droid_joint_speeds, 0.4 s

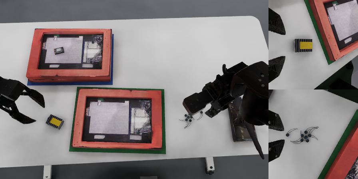R joints -61 -58 81 -102 17 17 72, 432 -270 48, 1 0 -100, 88 47 1, 22. L joints -40 49 -41 -62 -7 -27 -87, 416 314 42, -20 -42 -89, -91 42 0, 51. Camera 161 -5 859, 39 -2 -92, -1 -100 2

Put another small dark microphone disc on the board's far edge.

[0.08, 0.11, 0.03, 0.20, 0.03, -0.04, -0.12, 0.76, 0.00, 0.00, 0.00, 0.00, 0.00, 0.00, 0.00, 0.45]
